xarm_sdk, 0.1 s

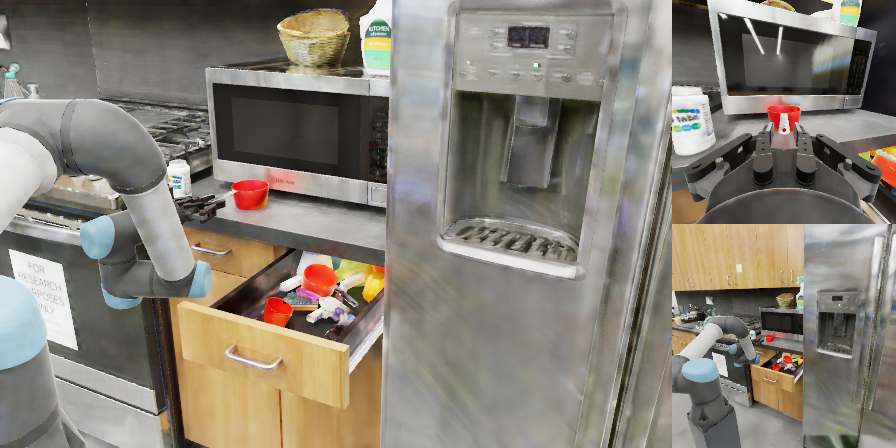R 701 384 40, 99 -14 0, -14 -99 0, 32. Camera -221 -554 496, 78 51 -37, 55 -84 0
arm.set_servo_cartesian([700.8, 383.6, 39.5, -173.7, -89.7, -14.1])
arm.set_gripper_position(317)

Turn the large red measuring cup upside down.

arm.set_servo_cartesian([700.6, 383.5, 39.7, 5.7, -89.8, -193.5])
arm.set_gripper_position(0)
